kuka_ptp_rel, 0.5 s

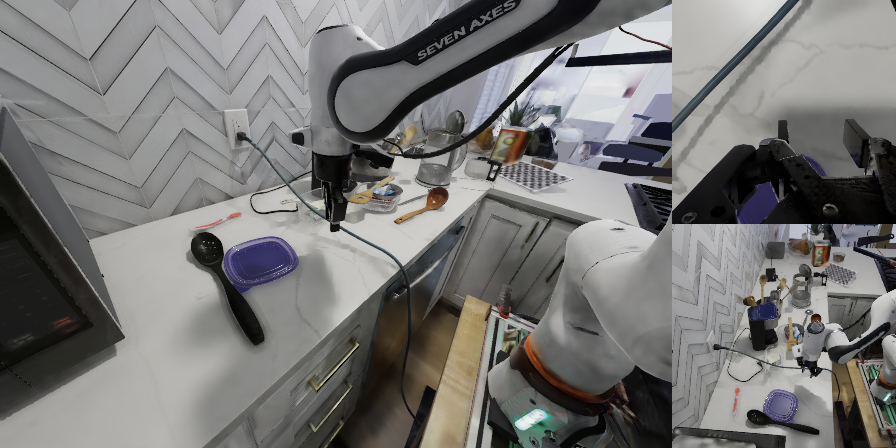R joints 11 -13 -3 -132 -6 121 -39, 477 49 124, 1 -7 -100, -76 64 -5, 48. Camera 207 432 408, 48 -70 -53, -81 -59 6

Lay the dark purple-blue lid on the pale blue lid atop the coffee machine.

PTP_REL {A1 2.69, A2 6.52, A3 2.10, A4 5.51, A5 2.43, A6 1.33, A7 -5.86}
GRIP(48.1)
